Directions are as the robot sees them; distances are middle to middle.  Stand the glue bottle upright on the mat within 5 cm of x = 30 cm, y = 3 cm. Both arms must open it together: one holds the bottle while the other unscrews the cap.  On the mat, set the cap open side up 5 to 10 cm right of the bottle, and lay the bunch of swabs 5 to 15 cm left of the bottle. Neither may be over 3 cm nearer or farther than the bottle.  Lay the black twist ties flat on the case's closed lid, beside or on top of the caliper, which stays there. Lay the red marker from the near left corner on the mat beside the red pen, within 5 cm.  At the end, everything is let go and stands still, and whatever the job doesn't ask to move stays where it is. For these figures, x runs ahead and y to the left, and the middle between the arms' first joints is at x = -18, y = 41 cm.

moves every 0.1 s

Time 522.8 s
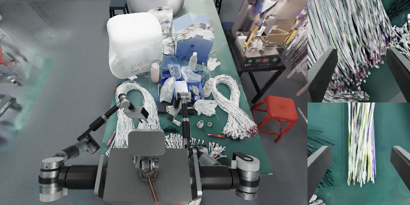C557 R536816418500600500555500584050e551771336 L476801399539591489586460470043e386769353

L415533481504504517500e486533458
L410529474502503518500e486530455
L407524469501502519500e486528454
L414517465498501518500e487522457
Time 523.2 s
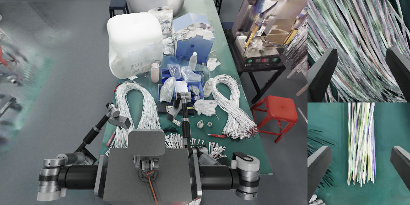C557 R536816418500600500555500584050e551771336 L436812388511599491593487465043e381781335

L426511464497499516500e489517462
L444507470497498512500e492512470
L467503480497499506500e495507482
L489501492e498502493
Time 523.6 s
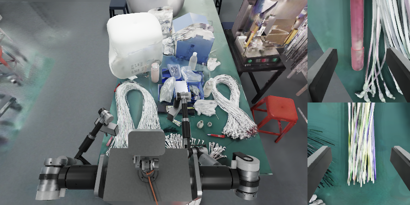C557 R536816418500600500555500584050e551771336 L416814378496599487594499466043e377786325

L498500499
hold
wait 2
R501505500 L499505499500500501494
R501509499 L498509499500500500494
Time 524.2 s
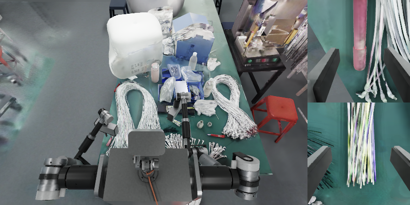C557 R536817418500600501555499584050e552772335 L415815378496599487594500466039e377786324

R501509499499499500500e515506502 L497510499500501500490
R501508499e519507504 L497509499500501500491
R505507500500499499500 L498508499
R502507500 L499507499
